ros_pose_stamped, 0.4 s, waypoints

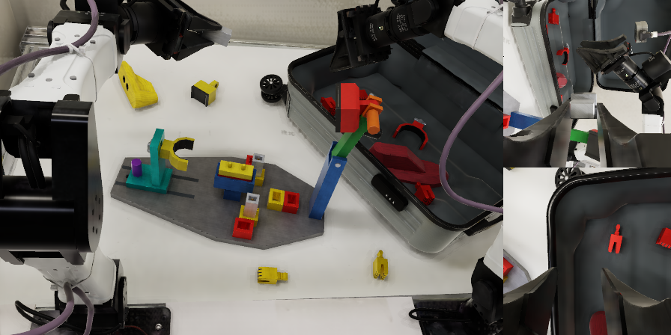R 453 -112 193, 56 42 -71, 48 -86 -13, 44. L 372 157 297, 65 -70 -29, 13 -28 95, 22. Camera -252 190 710, 63 -15 -76, -8 -99 13
right_pose: {position: {x: 0.4526, y: -0.1122, z: 0.1933}, orientation: {x: -0.901, y: -0.210, z: -0.349, w: 0.154}}
right_gripper: {position: 0.0438}
left_pose: {position: {x: 0.3720, y: 0.1573, z: 0.2966}, orientation: {x: 0.762, y: 0.257, z: 0.244, w: 0.542}}
left_gripper: {position: 0.0219}

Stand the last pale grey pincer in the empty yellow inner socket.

right_pose: {position: {x: 0.4030, y: -0.0261, z: 0.3218}, orientation: {x: -0.738, y: -0.385, z: -0.443, w: 0.334}}
right_gripper: {position: 0.0488}
left_pose: {position: {x: 0.3994, y: 0.1505, z: 0.3262}, orientation: {x: 0.729, y: 0.238, z: 0.217, w: 0.604}}
left_gripper: {position: 0.0000}
